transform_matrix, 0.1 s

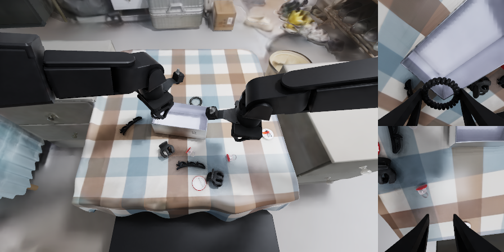R 442 -121 103, 0 0 -100, 99 -14 0, 33. L 525 126 95, -2 -1 -100, -74 -68 2, 51. Base. Camera 216 24 545, 49 0 -87, 1 -100 0
right matrix: 0.143 0.990 0.004 0.442 0.990 -0.143 -0.001 -0.121 0.000 0.004 -1.000 0.103; gripper: 0.033
left matrix: 0.678 -0.735 -0.017 0.525 -0.735 -0.678 -0.006 0.126 -0.007 0.016 -1.000 0.095; gripper: 0.051
base: 0.000 0.000 0.000

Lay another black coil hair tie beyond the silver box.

right matrix: 0.159 0.987 0.015 0.438 0.987 -0.159 -0.015 -0.109 -0.013 0.017 -1.000 0.101
left matrix: 0.677 -0.735 -0.018 0.543 -0.735 -0.678 0.003 0.123 -0.014 0.011 -1.000 0.091; gripper: 0.031
base: 0.000 0.000 0.001
